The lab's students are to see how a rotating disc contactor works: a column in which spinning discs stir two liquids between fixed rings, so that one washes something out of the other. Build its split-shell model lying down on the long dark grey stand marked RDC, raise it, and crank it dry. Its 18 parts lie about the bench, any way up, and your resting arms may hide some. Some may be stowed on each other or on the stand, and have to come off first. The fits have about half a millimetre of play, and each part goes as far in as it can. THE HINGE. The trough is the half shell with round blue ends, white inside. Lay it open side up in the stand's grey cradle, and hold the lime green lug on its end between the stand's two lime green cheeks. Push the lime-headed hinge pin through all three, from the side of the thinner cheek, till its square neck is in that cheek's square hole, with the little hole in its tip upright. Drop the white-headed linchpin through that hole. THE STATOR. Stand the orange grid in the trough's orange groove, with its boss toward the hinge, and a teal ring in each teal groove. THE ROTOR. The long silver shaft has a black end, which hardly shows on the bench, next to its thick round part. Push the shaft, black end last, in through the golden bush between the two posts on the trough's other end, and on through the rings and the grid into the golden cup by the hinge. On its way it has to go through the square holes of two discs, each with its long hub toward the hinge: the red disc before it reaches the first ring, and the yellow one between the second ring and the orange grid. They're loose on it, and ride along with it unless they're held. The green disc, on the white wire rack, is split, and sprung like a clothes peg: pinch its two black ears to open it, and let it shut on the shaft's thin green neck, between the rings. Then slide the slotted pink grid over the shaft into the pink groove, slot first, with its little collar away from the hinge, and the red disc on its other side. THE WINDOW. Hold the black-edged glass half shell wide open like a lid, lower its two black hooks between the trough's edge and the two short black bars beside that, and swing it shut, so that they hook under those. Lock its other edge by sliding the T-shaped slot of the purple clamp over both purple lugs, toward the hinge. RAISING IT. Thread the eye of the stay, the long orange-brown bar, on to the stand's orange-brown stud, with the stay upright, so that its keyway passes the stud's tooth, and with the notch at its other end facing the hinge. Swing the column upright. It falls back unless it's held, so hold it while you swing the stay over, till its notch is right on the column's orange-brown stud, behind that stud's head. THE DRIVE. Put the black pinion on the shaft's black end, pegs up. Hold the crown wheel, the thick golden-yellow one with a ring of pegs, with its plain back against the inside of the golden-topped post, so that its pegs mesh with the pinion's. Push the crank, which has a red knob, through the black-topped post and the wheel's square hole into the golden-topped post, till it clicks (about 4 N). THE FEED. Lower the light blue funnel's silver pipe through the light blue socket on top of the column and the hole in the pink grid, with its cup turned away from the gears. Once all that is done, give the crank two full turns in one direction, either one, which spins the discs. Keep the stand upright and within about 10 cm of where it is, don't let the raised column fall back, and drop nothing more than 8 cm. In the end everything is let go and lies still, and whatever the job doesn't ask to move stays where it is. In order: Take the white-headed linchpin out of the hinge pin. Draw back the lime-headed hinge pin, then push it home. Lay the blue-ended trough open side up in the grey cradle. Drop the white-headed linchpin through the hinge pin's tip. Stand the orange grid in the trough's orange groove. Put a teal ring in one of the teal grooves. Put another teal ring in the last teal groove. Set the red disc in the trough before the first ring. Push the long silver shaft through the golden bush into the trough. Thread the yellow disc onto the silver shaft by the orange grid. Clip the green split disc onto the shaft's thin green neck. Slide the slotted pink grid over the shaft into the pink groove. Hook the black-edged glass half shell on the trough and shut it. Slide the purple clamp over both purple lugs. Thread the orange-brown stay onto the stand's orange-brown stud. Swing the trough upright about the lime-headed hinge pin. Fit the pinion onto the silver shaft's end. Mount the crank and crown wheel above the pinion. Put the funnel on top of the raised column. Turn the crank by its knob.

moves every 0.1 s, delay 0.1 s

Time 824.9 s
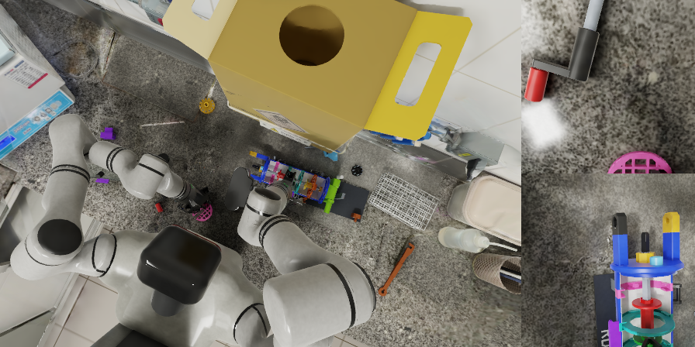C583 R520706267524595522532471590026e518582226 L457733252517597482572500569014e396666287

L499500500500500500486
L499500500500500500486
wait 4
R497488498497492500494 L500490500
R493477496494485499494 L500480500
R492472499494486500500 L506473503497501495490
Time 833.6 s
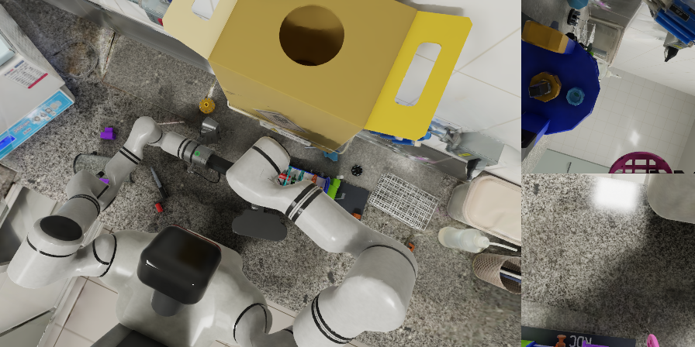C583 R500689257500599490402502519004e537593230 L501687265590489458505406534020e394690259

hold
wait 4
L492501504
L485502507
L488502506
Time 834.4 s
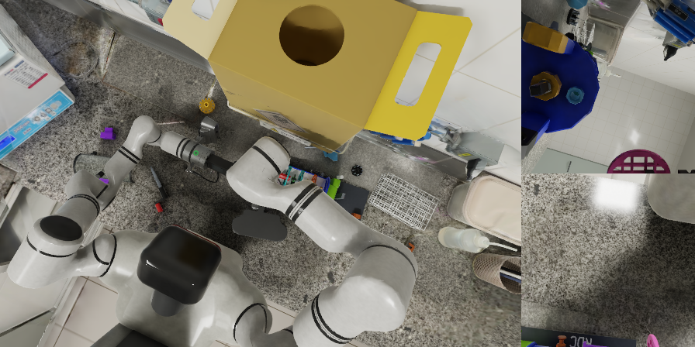C583 R500689257500599490402502519004e537593230 L499687265590489457505406534024e393690259

L490502505
L488502506
L488502506
L490502504
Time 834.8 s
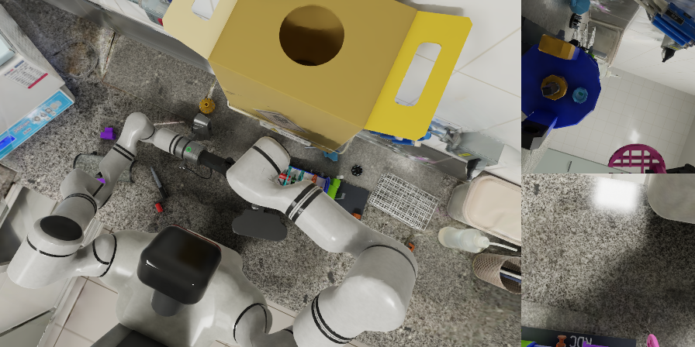C583 R500689257500599490402502519004e537593230 L494688268590489458505406534024e391689260

L492502504
L494501504
L494500503
L494501503
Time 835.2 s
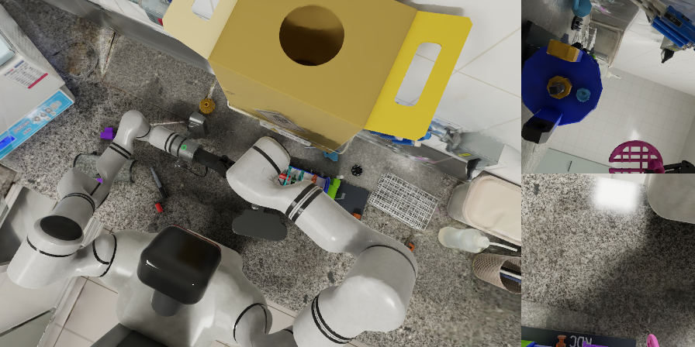C583 R500689257500599490402502519004e537593230 L492688269590489458505406534024e390688261

L494501503
L495501503
L497501502
L498501501
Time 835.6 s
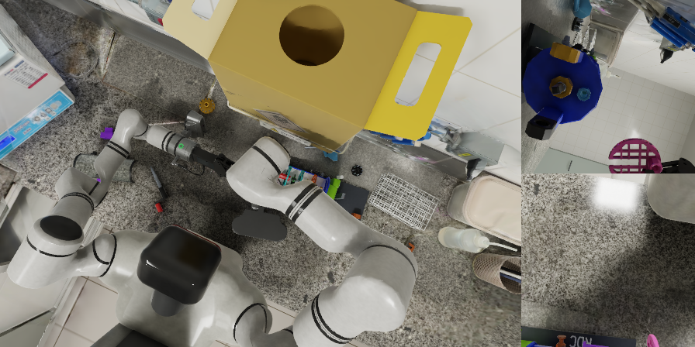C583 R500689257500599490402502519004e537593230 L490688270590489458505406534024e389687261

hold
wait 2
R502498507504502500497 L485501505502501505506
R504495515507503499497 L471503509504502510506
R505494517508503498497 L465505512505502511500
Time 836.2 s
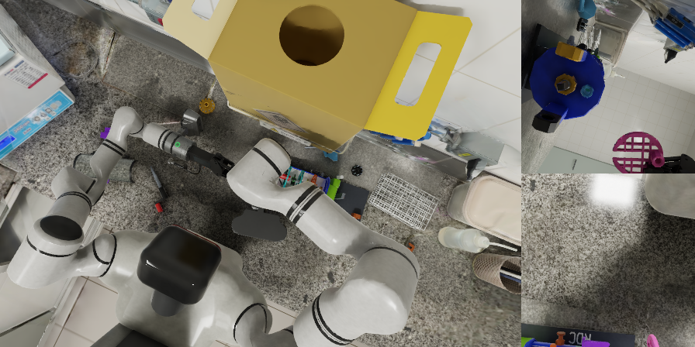C583 R500688259500600493402501521004e538592229 L486689271590494456510406533028e386686262

R507504517509503497497 L464505509504502512500
R509513517509503497497 L464504507504503512500
R509516517508503498497 L465503506505503512500
R510520513508503498497 L465503505505502512500
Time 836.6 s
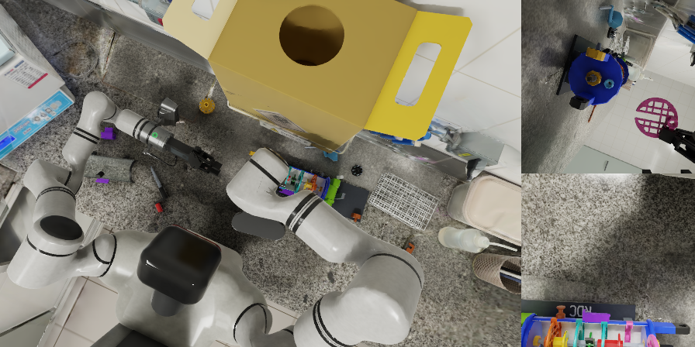C583 R503690267503600506403502526004e538591228 L472690274588511453526407527030e376678266

R511524508508503498497 L464503505505502512500
R510523506508503498497 L466504504504502512500
R509524504508503498497 L466503503505502512500
R507528501507502498497 L463503503505502513500
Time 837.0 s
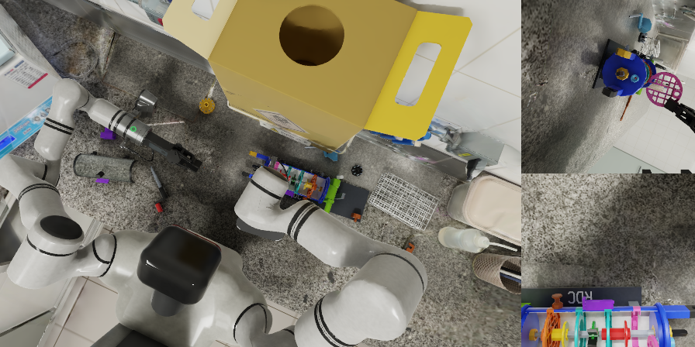C583 R507699271507598519405500531004e539592228 L458691276583529452542412520030e368669269

R505527499506501499497e499509509 L466503503504502512500
R502514499e501507506 L466504503504502512500
R502505498 L464504502505502513500
R501502499 L467503502505501512500
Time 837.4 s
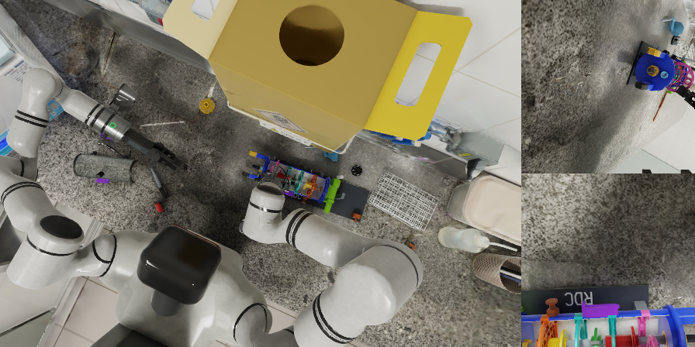C583 R508707271508596525406499533004e538593230 L444692277575545452557419513030e361659269

R501502498 L466504502505501512500
R501502498 L463505502505502513500
R502501498 L467504502504501512500
R501501498 L467503501504501512500
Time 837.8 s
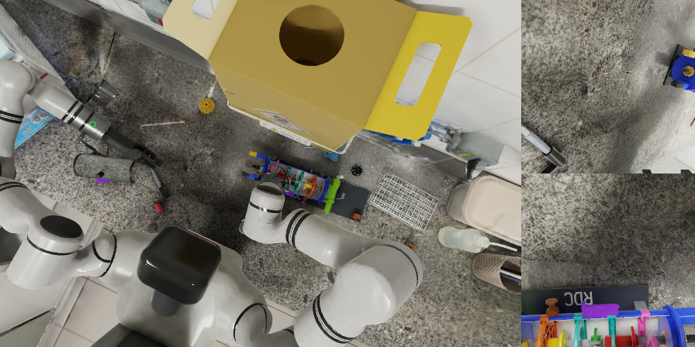C583 R508707271508596526406499533004e538594230 L430694278565560454570429507030e357651268

L464504501505501513500
L468504501505501512500
L468505501505501512500
L465506500505502513500
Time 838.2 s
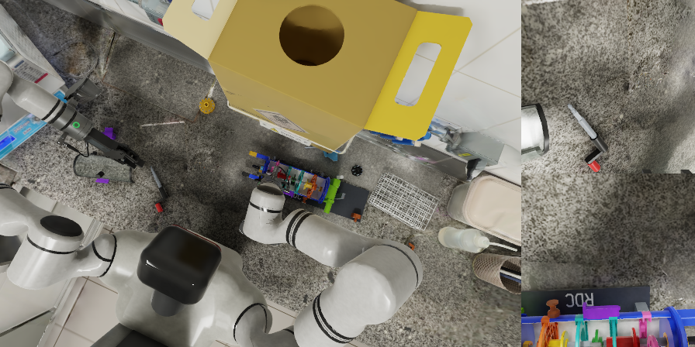C583 R508707271508596525406499533004e538594230 L417695278553573458581441501030e353643266

L469505500504501512500
L469505500504501512500e493476491
L465507500505501513500e493474489
L470505501505501512500
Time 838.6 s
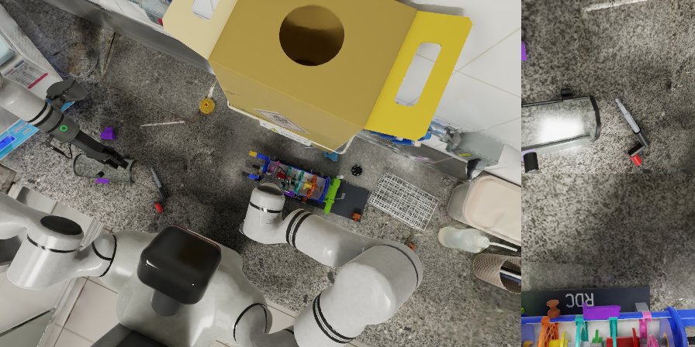C583 R508707271508596525406499533004e538594230 L404698278539584462590456496030e351635263

L470507500505501512500
L467510500506501513500
L473508500505500511500
L476510499505500511500
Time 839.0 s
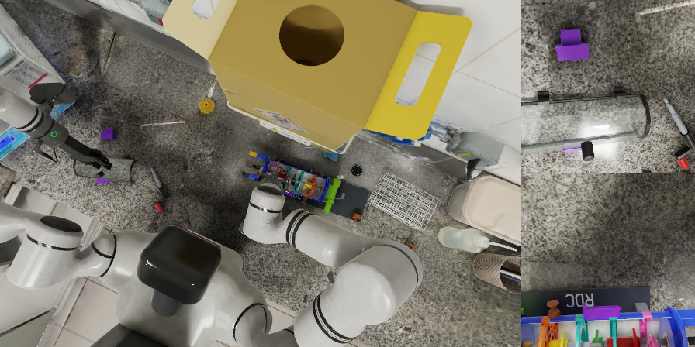C583 R508707271508596525406499533004e538594230 L391701278523592468596473491030e349629259

L475513499505501512500
L476512498505501511500
L484512498504500508500
L489512498503500506500
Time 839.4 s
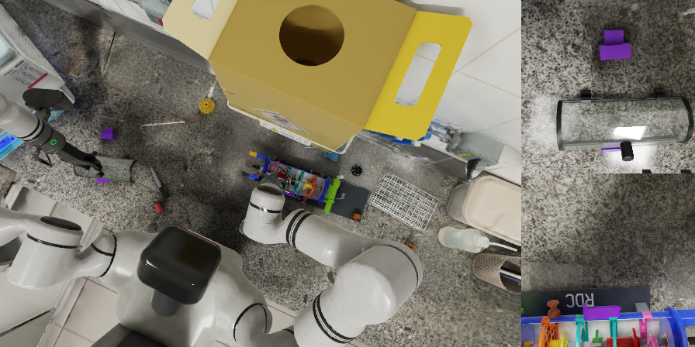C583 R508707271508596525406499533004e538594230 L382706277508596474599488489030e347626255

L493512498502500505500
L495510498502500504500
L497508499502501503500
L497506499501500503500
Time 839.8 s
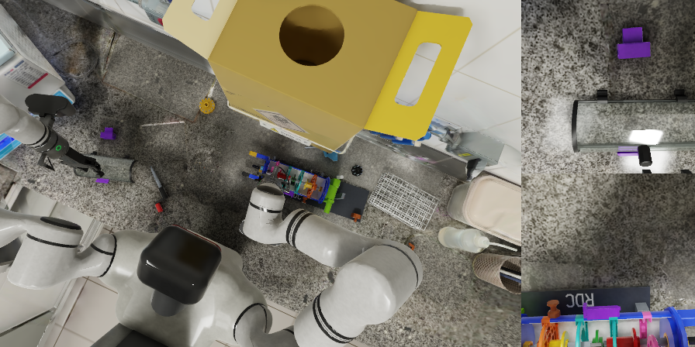C583 R508707271508596525406499533004e538594230 L379710277501597478599496488030e347627254

L498505499
L498505500501500502500
L498505499502501502500
L498505499
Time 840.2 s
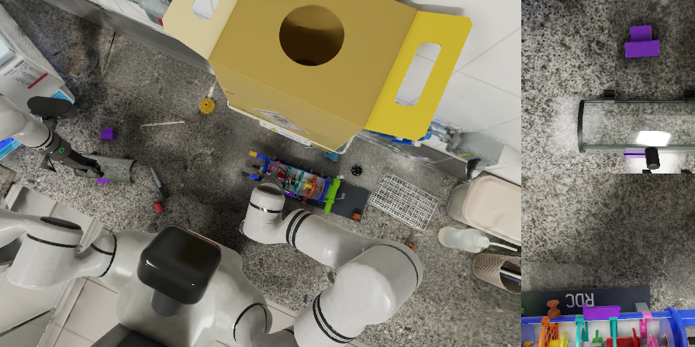C583 R508707271508596525406499533004e538594230 L378712276498598479599500488030e347627254

L499504499501500501500
L500502500
hold
hold
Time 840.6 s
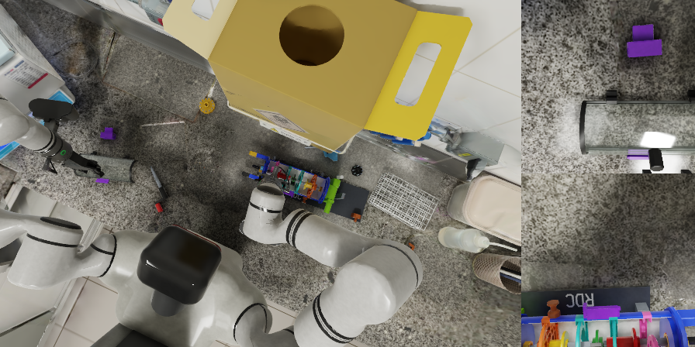C583 R508707271508596525406499533004e538594230 L377713276496598480599501487030e347627253

hold
R500503500
R500507500499500500497
R499510499
R499509500
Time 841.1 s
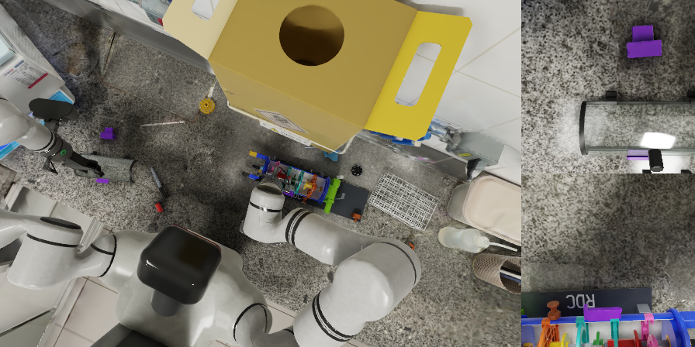C583 R509709271508597525406500533004e538594231 L377713276496598480599501487030e347627253

R499510500
R499511500
R499511500
R498509500
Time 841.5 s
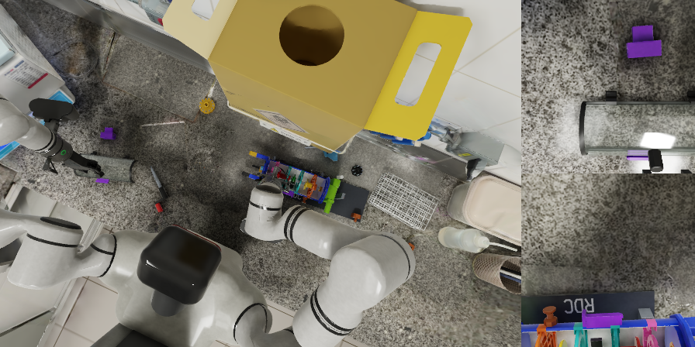C583 R509713271508597525406500533004e537596233 L377713276497598480599501487030e347627253

R499507500
R500506500
R500506500
R500505500
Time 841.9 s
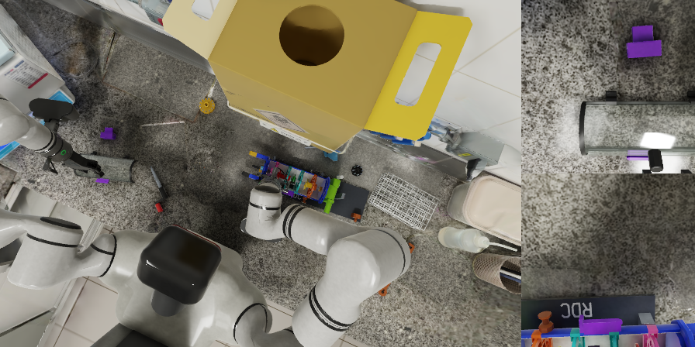C583 R508715271508597525406500533004e537598235 L377713276497598480599501487030e347627253

R500505500
R500505500
R500505500
R500503500
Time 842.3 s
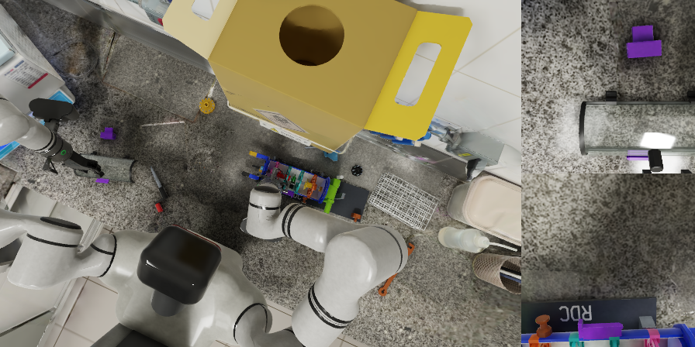C583 R508717271508597524406500533004e537599235 L377713276497598480599501487030e347627253

hold
hold
hold
R500501500499500500514 L499513497500500500494
R500500500500500500507 L499525495500500499494
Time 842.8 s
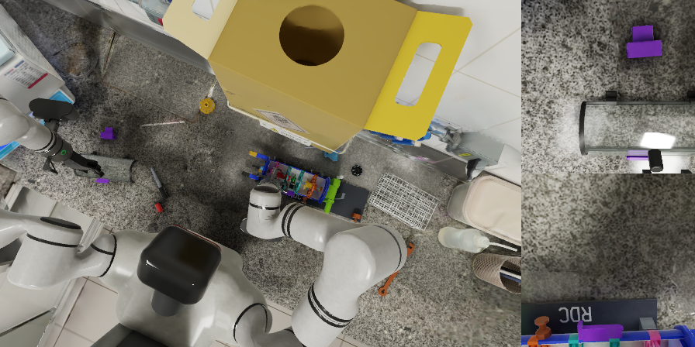C583 R508718271508597524406500533005e537600236 L377714276496598480599501488029e346628253

L500526493
L501522495
R499493499 L501516496
R499487497 L501511497
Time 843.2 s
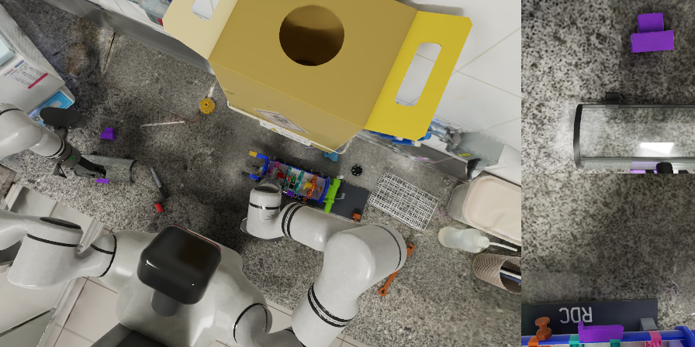C583 R508717270508597524406500533011e537599235 L377723274497598480599500488024e346634252

R499489499 L500506498
R499490499 L500502499
R498490498
R498490498
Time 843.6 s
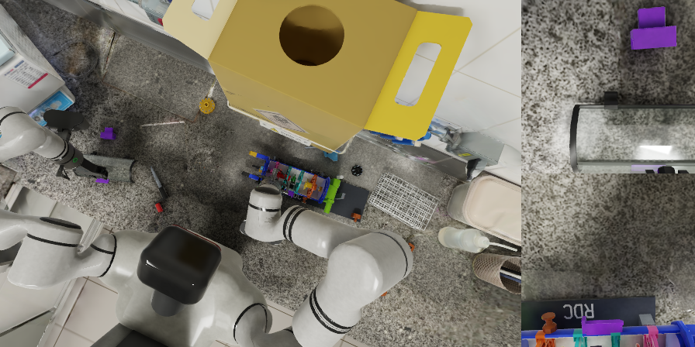C583 R508713270508597524406500533011e537597233 L377725274497598480599500488024e346635251

R499492498
R499493498
R499494499
R499494499
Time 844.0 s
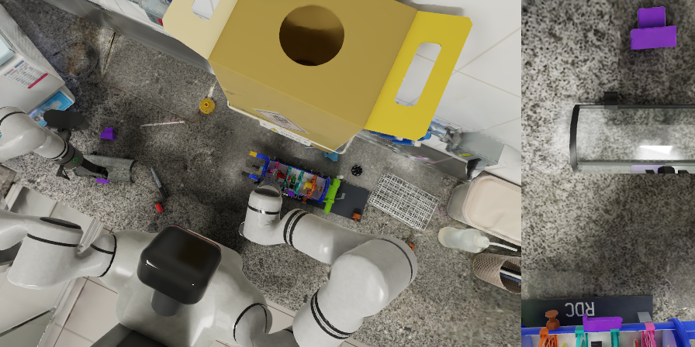C583 R508710269508597524406500533011e537595232 L377725274497598480599500488024e346635251

R499494499
R499494499
R499496499
R499498499
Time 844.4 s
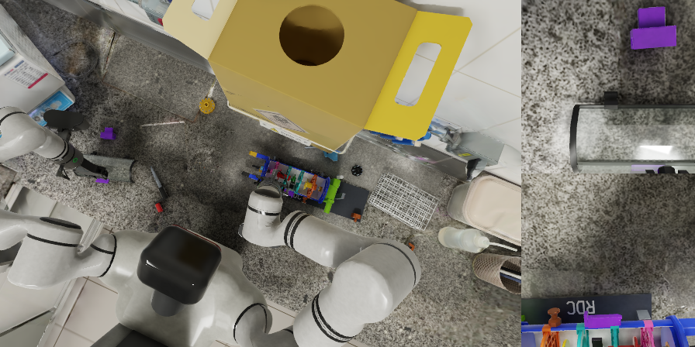C583 R508708269508597524406500533011e538594230 L377725274497598480599500488024e346635251

hold
hold
hold
L500500500500500500476
L500500500500500500476
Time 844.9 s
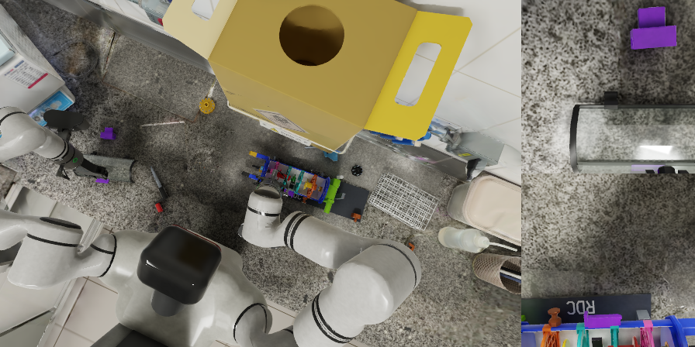C583 R508708268508597524406500533011e538593230 L377725274497598480599500488019e346635251

L500500499500500500486
L500500499500500500486
L500500499499500500486
hold
hold
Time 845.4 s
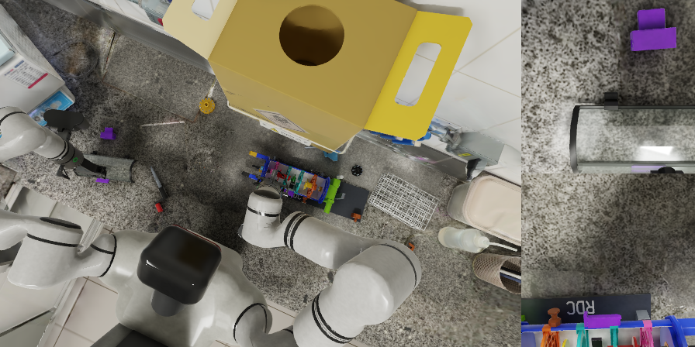C583 R508708268508597524406500533011e538593230 L377725274497598480599500487015e346635251

hold
hold
L500490499
L500480499
L506467497500502501490
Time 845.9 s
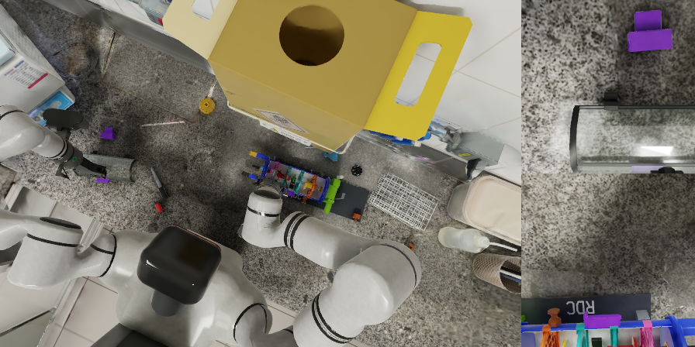C583 R508708268508597524406500533011e538593230 L378723274498598480599499488015e346634252

L514460495500504501490
L524471492499506501490
L528485489499506502490
L532491489500506500490
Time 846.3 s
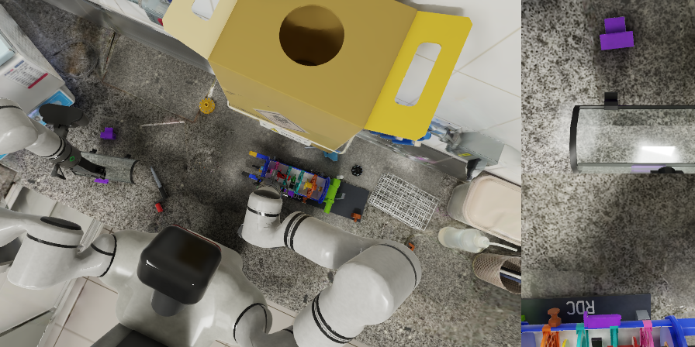C583 R508708268508597524406500533011e538593230 L385711272497598480599500484015e348627256

L520494494500505500490
L521496494499504501490
L529497491498503501490
L536497491499506499490
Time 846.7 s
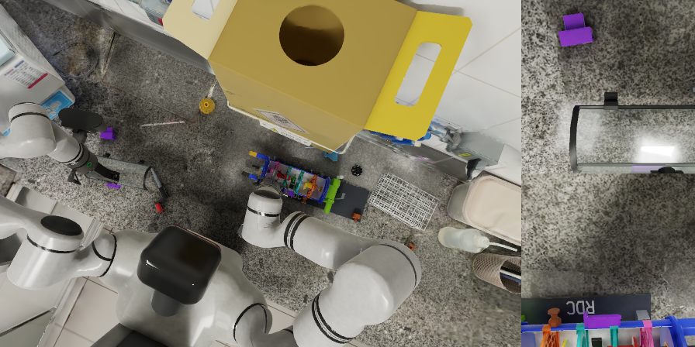C583 R508708268508597524406500533011e538593230 L396710268495598479598500479015e352627265

L523498494500505500490
L523499494499504500490
L529500492498504501490
L536499492499505500490
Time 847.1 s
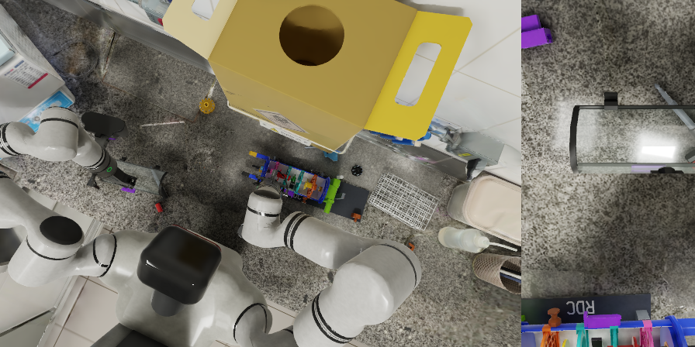C583 R508708268508597524406500533011e538593230 L407710265494597478597500475015e361631277

L525499495500504500490
L524500495500504500490e529511520
L529502493501503500490
L536502492502505499490
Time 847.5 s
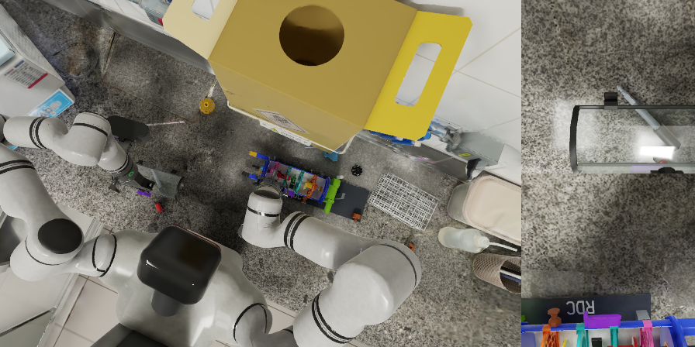C583 R508708268508597524406500533011e538593230 L419710263493597478596501472015e374635288

L524501494501504499490
L524501495501504499490
L528503494501503501490
L536504493501504499490
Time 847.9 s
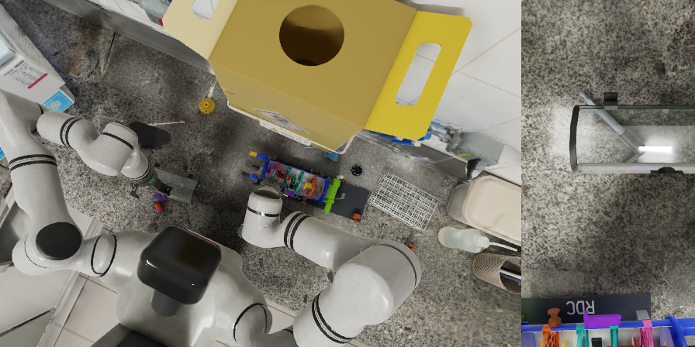C583 R508708268508597524406500533011e538593230 L431711260493598480595501468015e388637294

L524502495501503499490
L523504495501503500490
L528507495500503501490
L535507493500504500490
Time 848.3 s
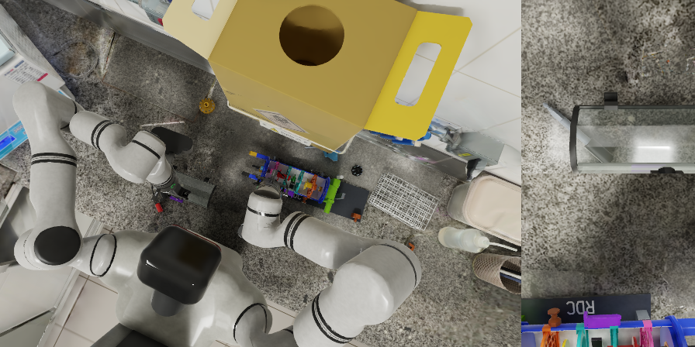C583 R508708268508597524406500533011e538593230 L442713258492598481594500465015e402640297

L522504495
L518507495500503500490e521511497
L518512497e520513496
L518512496500503500490
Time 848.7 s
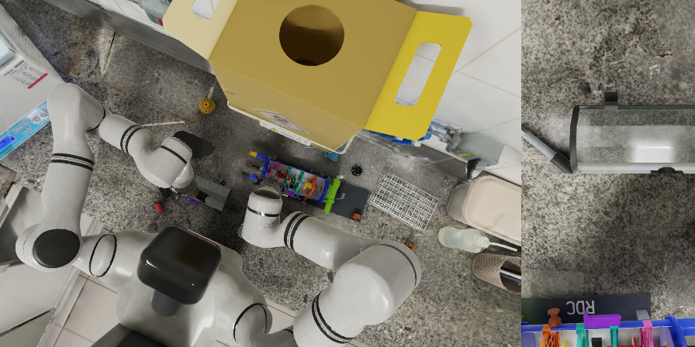C583 R508708268508597524406500533011e538593230 L453716256492598481592500462015e414643297

L513508497
L507508498
L503509499
L501508500
